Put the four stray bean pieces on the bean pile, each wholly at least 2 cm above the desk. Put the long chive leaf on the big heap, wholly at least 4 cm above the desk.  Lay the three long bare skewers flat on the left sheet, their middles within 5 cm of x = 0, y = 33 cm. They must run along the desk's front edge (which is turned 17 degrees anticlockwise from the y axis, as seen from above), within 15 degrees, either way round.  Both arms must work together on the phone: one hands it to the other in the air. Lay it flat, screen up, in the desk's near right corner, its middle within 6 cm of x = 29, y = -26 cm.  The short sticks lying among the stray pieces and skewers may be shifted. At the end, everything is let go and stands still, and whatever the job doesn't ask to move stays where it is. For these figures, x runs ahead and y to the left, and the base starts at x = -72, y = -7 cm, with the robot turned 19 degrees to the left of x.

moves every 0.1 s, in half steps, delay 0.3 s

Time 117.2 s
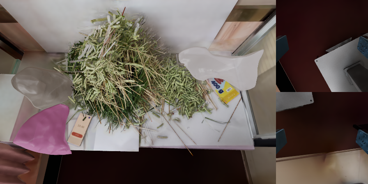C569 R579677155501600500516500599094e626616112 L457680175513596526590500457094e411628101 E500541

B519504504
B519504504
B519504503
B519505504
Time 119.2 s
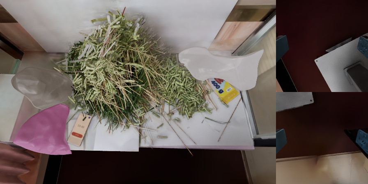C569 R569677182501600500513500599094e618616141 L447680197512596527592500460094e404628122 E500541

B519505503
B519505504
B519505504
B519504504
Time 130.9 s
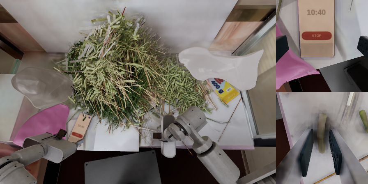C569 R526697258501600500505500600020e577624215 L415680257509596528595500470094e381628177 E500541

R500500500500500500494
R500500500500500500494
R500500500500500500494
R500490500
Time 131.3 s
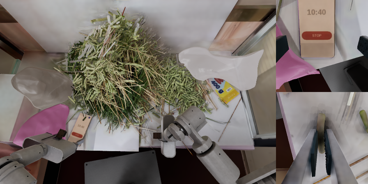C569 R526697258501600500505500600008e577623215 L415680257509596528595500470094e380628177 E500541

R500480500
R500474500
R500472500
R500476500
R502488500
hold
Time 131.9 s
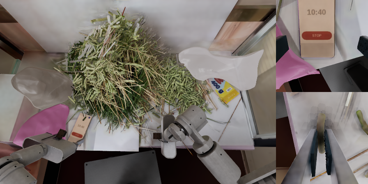C569 R526693257501600500504500600008e577623216 L415680257509596528595500470094e380628177 E500541

hold
hold
hold
R497496516502504502494e495498503
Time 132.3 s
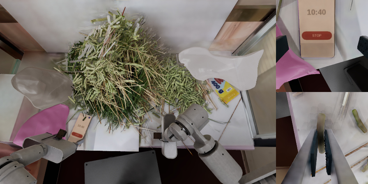C569 R526691258501600500505500600008e577622217 L415680257509596528595500470094e380628177 E500541

R496490556507514505494e488496512
R495480607513524508494e477490524
R498470650518534513494e467484535
R507458678521542518494e460480542
R522450689522548522494e456474545
R534444689520550524494e453468551
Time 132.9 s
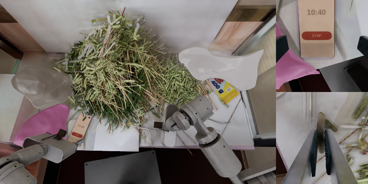C569 R526688273496600507519494598008e574621220 L415680257509596528595500470094e381628177 E500541

R540448674518550525494e452460552
R538454651514548527494e454458551
R535464624510544526494e457456547
R523472600508536526494e462456542
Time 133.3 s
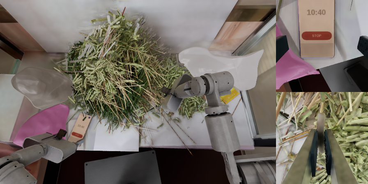C569 R531678312486596525553486584008e566615230 L415680257509596528595500470094e381628177 E500541

R511482575506530523494e467460535
R500488555502524521494e473466528
R493494537501516516494e480470521
R494496521501508508494e490482512
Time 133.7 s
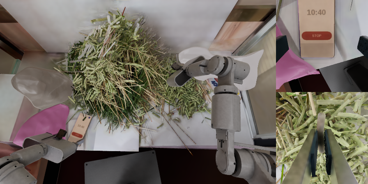C569 R538672337478590537577493563008e557607239 L415680257509596528595500470094e380628177 E500541

R497498508e497494506
hold
hold
hold
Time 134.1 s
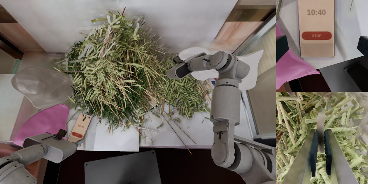C569 R537671343474588540584500555008e554602243 L415680257509596528595500470094e380628177 E500541

hold
R500508500
R500516500
R500516500
R500514500
R500512500
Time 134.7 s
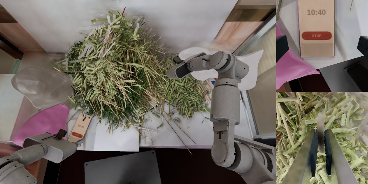C569 R537671344474588540584500555008e554602243 L415680257509596528595500470094e380628177 E500541

R500512500
R500510500
R500504498500500500516
R500500500500500500516
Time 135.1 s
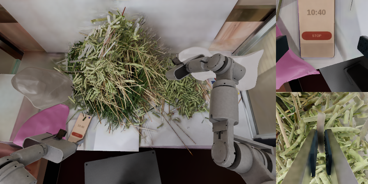C569 R537675344474588540584500555008e554602243 L415680257509596528595500470094e380628177 E500541

R500500500500500500509
hold
hold
hold
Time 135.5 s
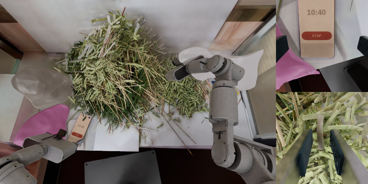C569 R537676343474588540584500555022e554602243 L415680257509596528595500470094e380628177 E500541

R500488500
R500476500
R500484500
R500488500500500500508
R498484500500500500508
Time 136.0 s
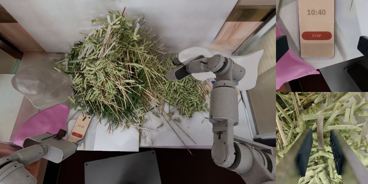C569 R538674343474588540583500555023e554602243 L415680257509596528595500470094e380628177 E500541

R498488500
hold
hold
hold
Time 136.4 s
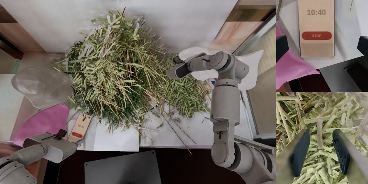C569 R537671344474588540584500555030e554602243 L415680257509596528595500470094e380628177 E500541

R502502490501492496500e505506497
R504504464499470482500e512518488
R499510427498444467500e520530477
R497516400495428459500e530540467
R492524383491424460500e533538465
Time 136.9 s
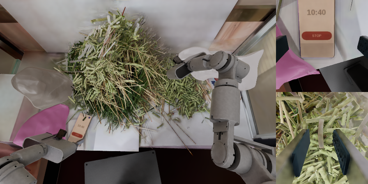C569 R537671342475589538580497560030e554603242 L415680257509596528595500470094e380628177 E500541

R491522389490432466500e530532469
R495516424494456479500e520522477
R499506469497482493500e508510489
R499502494
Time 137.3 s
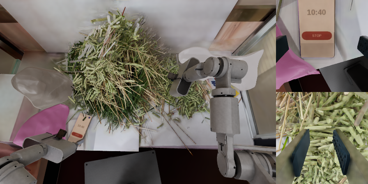C569 R536674321485596524537483591030e559609236 L415680257509596528595500470094e380628177 E500541

hold
hold
hold
R495506485499490496500e501504494
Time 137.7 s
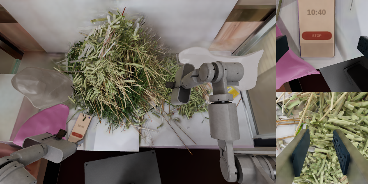C569 R536675314487597520523484596030e562612234 L415680257509596528595500470094e380628177 E500541

R478526443496464487500e503518480
R459548389492436478500e507532463
R450562349486418475500e511538451
R454560335481414478500e513536451
R468548350483426483500e512530457
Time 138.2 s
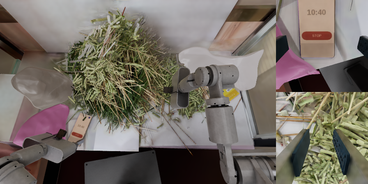C569 R533679306491598516503485599030e562614231 L415680257509596528595500470094e380628177 E500541

R481530399490452490500e508520469
R493512458495480495500e502508488
R497502491
hold
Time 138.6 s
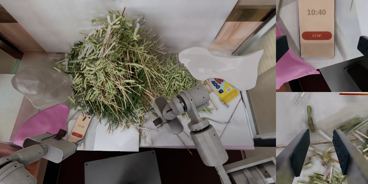C569 R523690275500600501448499586030e564621222 L415680257509596528595500470094e380628177 E500541

hold
hold
R500508500e501502496
R500524500e501506492
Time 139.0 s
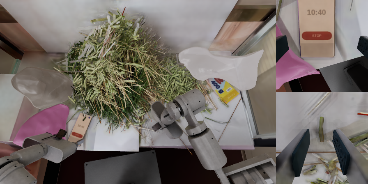C569 R523690272501600500444501583030e564622221 L415680257509596528595500470094e380628177 E500541

R500526500e501506492
R502514498e503504494
hold
hold
hold
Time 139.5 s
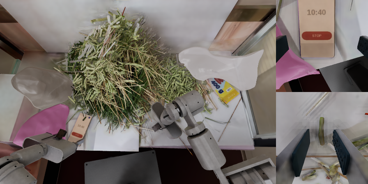C569 R523694272501600500444501583030e564622220 L415680257509596528595500470094e380628177 E500541

hold
R498504500500500502487
R500506500500500500487
R500508498500500500493
R500510500
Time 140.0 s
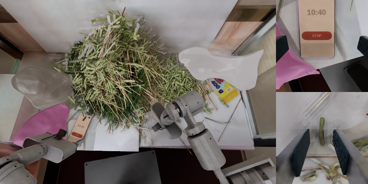C569 R523694272501600500444501583027e564622220 L415680257509596528595500470094e380628177 E500541

R500510500
R500508500
hold
hold
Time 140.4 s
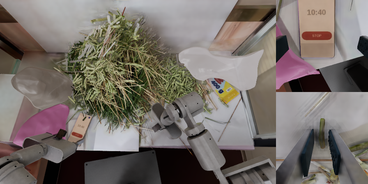C569 R523696272501600500444501583019e564623219 L415680257509596528595500470094e380628177 E500541

hold
R500502500
R500502500500500500482
R500500500500500500482
R500500500500500500492
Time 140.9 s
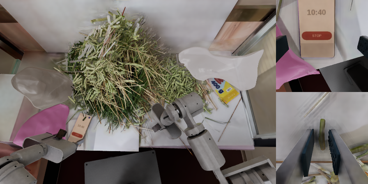C569 R523697272500600500444501583018e564623219 L415680257509596528595500470094e380628177 E500541

hold
hold
hold
R500490500
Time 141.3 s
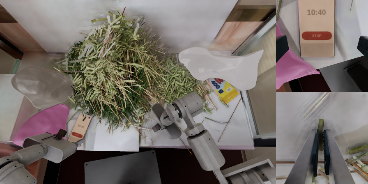C569 R523697272500600500444501583005e564623219 L415680257509596528595500470094e380628177 E500541

R500480500
R500474500
R500472500
R502476500
R502488500
hold
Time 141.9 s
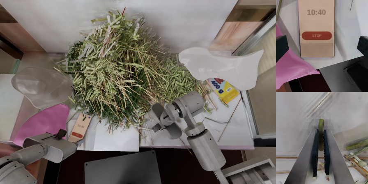C569 R523694272501600500443501582005e564622220 L415680257509596528595500470094e380628177 E500541

hold
hold
R504494523504512503496e499496506
R516482582511540508496e498486522
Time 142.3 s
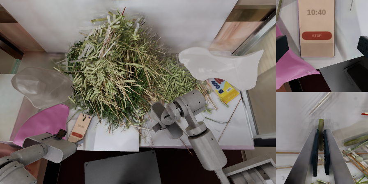C569 R523691272501600500443501582005e565622221 L415680257509596528595500470094e380628177 E500541

R535464644517570517496e499472540
R554446680520588526496e501464551
R562436678519590530496e501460553
R559440647516576527496e502462545
R543460591509548518496e501474529
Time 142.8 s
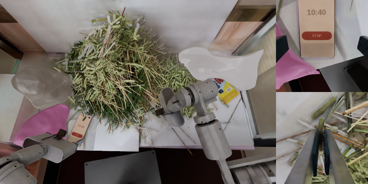C569 R528686293493599510478489597005e565618226 L415680257509596528595500470094e380628177 E500541

R516482535505518507496e500490510
R503496507
hold
hold
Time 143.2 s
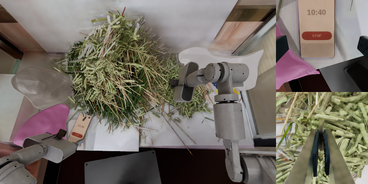C569 R539676319485596525526480594005e565612234 L415680257509596528595500470094e380628177 E500541

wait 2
R503494519501512506496e494492509
R511486563502542521496e482478523
R518478605504572535496e471464538
R513476612502584545496e466456541
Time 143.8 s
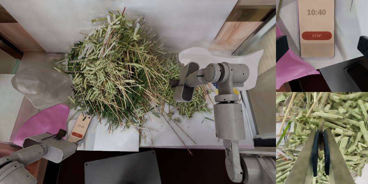C569 R540676320485596525529480594005e565611234 L415680257509596528595500470094e380628177 E500541

R502480592501572543496e471458536
R496488556499546530496e480472523
R496494522500518512496e492488509
R497498504
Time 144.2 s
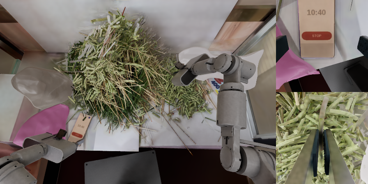C569 R542672339476590537575493566005e560605240 L415680257509596528595500470094e380628177 E500541

hold
hold
hold
R500508500
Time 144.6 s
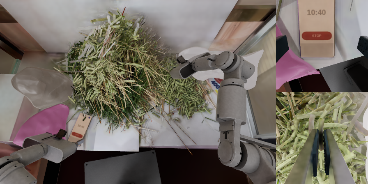C569 R542671344473588540583500555005e558602243 L415680257509596528595500470094e380628177 E500541

R500516500
R500516500
R500514500
R500514500
R500512500
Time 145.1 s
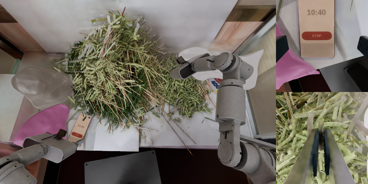C569 R542673344474588540584500555005e558602243 L415680257509596528595500470094e380628177 E500541

R500508500
R502504500500500500518
R500500500500500500518
R500500500500500500511
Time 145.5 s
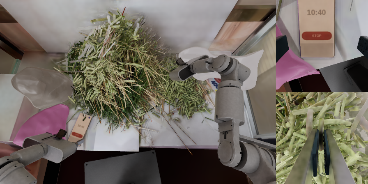C569 R542676344474588540584500555005e558602243 L415680257509596528595500470094e380628177 E500541

hold
hold
hold
R500488500
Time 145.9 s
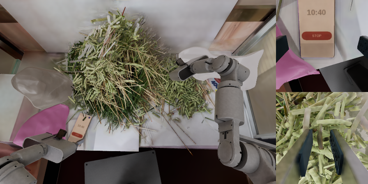C569 R542676344474588540584500555022e558602243 L415680257509596528595500470094e380628177 E500541

R500476500
R500482500
R500488500500500500508
R500484500500500500508
R500488500
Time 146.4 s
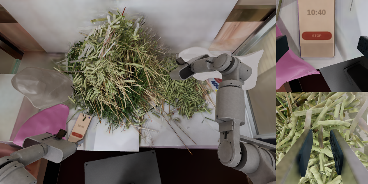C569 R542674344474588540583500555022e558602243 L415680257509596528595500470094e380628177 E500541

hold
hold
hold
R496508477493496493500e491506494
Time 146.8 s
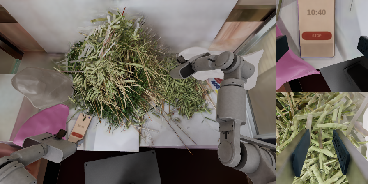C569 R542671344473588540584500555030e558602243 L415680257509596528595500470094e380628177 E500541

R491520423480488476500e468516484
R495522388472486465500e452524473
R502514405477492472500e459520477
R501504458490498488500e482508489
R500502490
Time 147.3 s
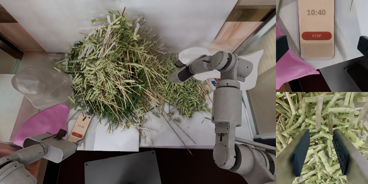C569 R541673334482594530580496559030e554604241 L415680257509596528595500469094e381628177 E500541

hold
hold
hold
R470528454491488494500e481516482
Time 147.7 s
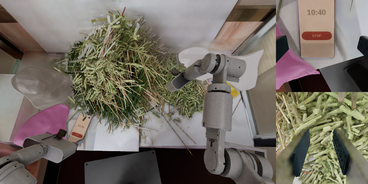C569 R540674325490597523578494562030e548607237 L415680257509596528595500470094e380628177 E500541

R407580350473464481500e440548437
R362602271461448477500e410566399
R386570306468458484500e424548410
R450526412487482494500e467518458
R493504484
hold
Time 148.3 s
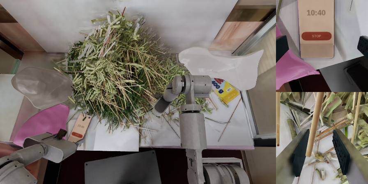C569 R519690288499600499557501582030e538615226 L415680257509596528595500469094e380628177 E500541

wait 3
R500508500e500500500
R502522502e502500500
R502526502e502500500
R500514502e502500500
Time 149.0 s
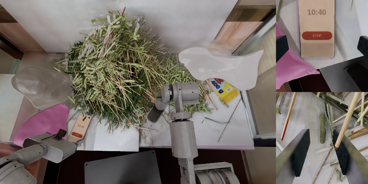C569 R518691287500600499556501583030e535617222 L415680257509596528595500470094e380628177 E500541

hold
hold
hold
hold
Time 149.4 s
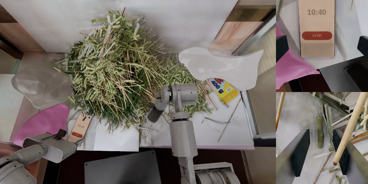C569 R518694287500600499556501583030e535617222 L415680257509596528595500470094e380628177 E500541

R500502498500500500488
R498506498500500500488
R498508498500500500494
R500510498
R500510500
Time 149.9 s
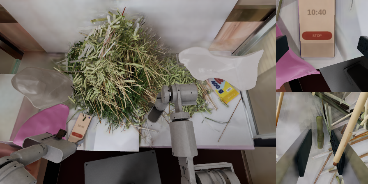C569 R518695287500600499556501583022e535617222 L415680257509596528595500470094e380628177 E500541

R500506500
R500504498
hold
R500502500500500500481e511502504
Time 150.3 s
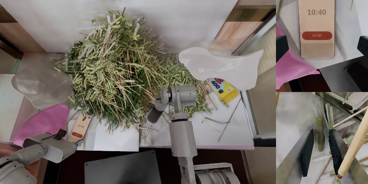C569 R518697287500600499555501583020e535617222 L415680257509596528595500470094e380628177 E500541

R500502500500500500481e511500504
R500500500500500500491
R500500500500500500494
R500500500500500500494
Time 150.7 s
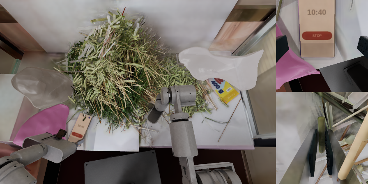C569 R519697287501600500556500583008e536617222 L415680257509596528595500470094e380628177 E500541

R500500500500500500494
R500490500
R500480500
R500476500
R500472500
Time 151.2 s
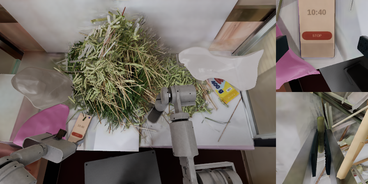C569 R519697287501600499556500583007e537617222 L415680257509596528595500470094e380628177 E500541

R500474500
R500488500
hold
hold
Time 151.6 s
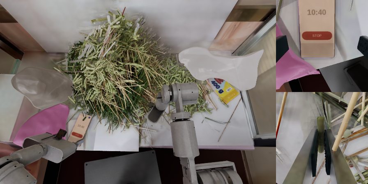C569 R519692287501600499556500583007e537617222 L415680257509596528595500470094e380628177 E500541

hold
R555472577513522498494e521482532
R664406710536566500494e563444592
R633418666530550501494e550456572
R607424619524536502494e540462550
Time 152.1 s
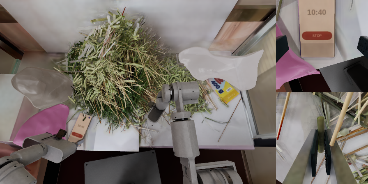C569 R520690289501600500558499581007e538616224 L415680257509596528595500470094e380628177 E500541

R556460563513522504494e522478526
R527478529508508501494
hold
hold
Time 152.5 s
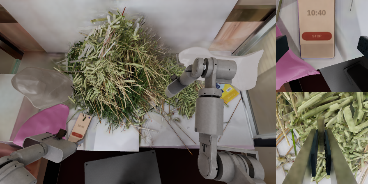C569 R546675320503598519582487556007e546608236 L415680257509596528595500469094e380628177 E500541

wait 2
R500500514504506503494e503494507
R495500550510518512494e511484516
R495496584519530522494e522474526
R500488604523540528494e528472527
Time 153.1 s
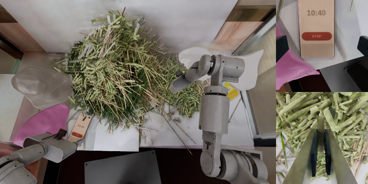C569 R548674322503598521583486553007e548607238 L415680257509596528595500469094e380628177 E500541

R504484594521538528494e526472525
R505486562515526519494e518482515
R504494525507512509494e507494505
R501498504
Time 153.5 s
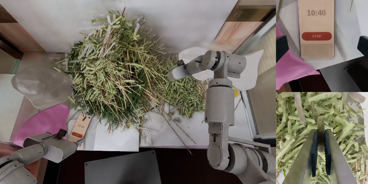C569 R546673339494594535595495531007e551602242 L415680257509596528595500469094e380628177 E500541

hold
hold
hold
R500508500
